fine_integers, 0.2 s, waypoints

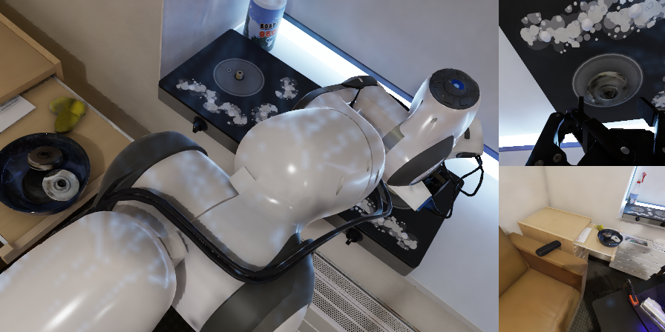R 476 -721 137, 20 -30 -93, 84 55 0, 79. Camera -3 -211 885, 54 -21 -82, -10 -98 18
47596,-72112,13737,13338,24727,-2450,7930

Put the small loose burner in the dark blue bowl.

47651,-72145,12726,13291,24552,-2548,7946
